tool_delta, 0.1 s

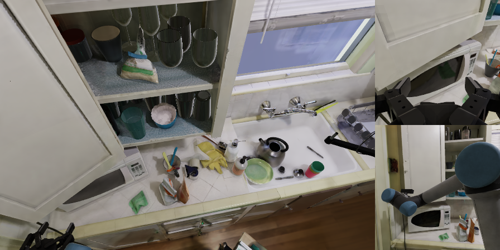R -455 788 119, 2 42 91, 100 0 -3, 85. Camera 1152, 0 82 57, 100 0 0

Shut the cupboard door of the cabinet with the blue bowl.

R547467463506502498501
